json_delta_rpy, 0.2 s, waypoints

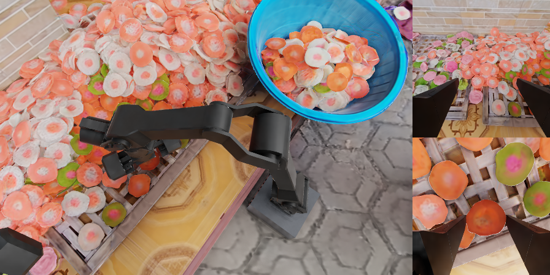R 359 -84 39, 12 -6 -99, -42 -91 0, 57. L 353 226 283, 79 -1 -61, 0 -100 1, 86. Camera 97 -2 696, 24 -32 -92, -80 -60 0

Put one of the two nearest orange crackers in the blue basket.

{"right": {"position": {"x": 0.8, "y": -0.1, "z": 20.5}, "rotation": {"roll": 0.4, "pitch": -0.3, "yaw": -0.2}, "grip": 0.62}}
